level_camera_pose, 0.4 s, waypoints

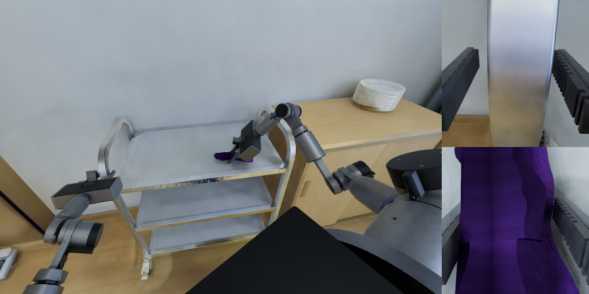R 37 550 640, -55 82 18, 13 -13 98, 44. L -432 510 503, -20 35 92, 98 0 21, 43. Base. Head -37 38. Camera 569, -1 61 79, 100 1 0
R509637410445582518513487598044 L392628376480535592598500521043 B500500500 E500500

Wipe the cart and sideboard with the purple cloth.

R509637410444581518514487598000 L393628376480535592598500521000 E501500
